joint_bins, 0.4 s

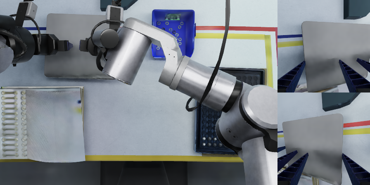R joints -72 -17 64 -69 -58 61 -18, 439 99 88, 28 33 -90, -7 -93 -36, 90. L joints -59 66 -68 -85 87 50 60, 446 241 86, 24 -25 -94, -5 -97 25, 90. Camera 288 -23 848, 2 2 -100, 0 -100 -2

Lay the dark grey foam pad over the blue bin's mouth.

127 101 120 99 117 142 126 221 111 122 129 115 122 143 101 221
